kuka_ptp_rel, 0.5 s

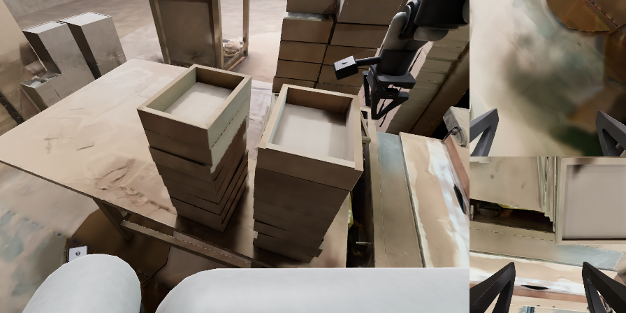R joints -86 54 -75 -92 9 39 -78, 516 -260 227, 0 -4 -100, 98 -17 0, 59. L joints 45 15 34 -128 -2 67 -1, 219 470 -151, 15 50 -85, 37 -83 -43, 89. Torso joints 581. Base. Camera 63 61 531, 70 0 -72, 0 -100 0

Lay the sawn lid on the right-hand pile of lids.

END
